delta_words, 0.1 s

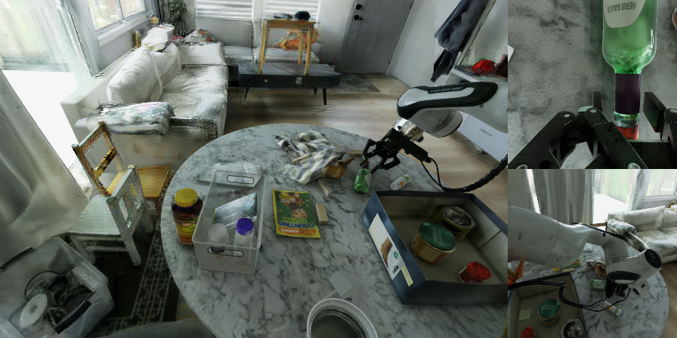R 476 568 750, -43 90 -3, -82 -38 43, 46. Camera 595, 3 63 78, 100 -5 0

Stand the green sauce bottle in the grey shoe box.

R left 3 down 1 away 3 tipaway 1 tipleft 1 close 40
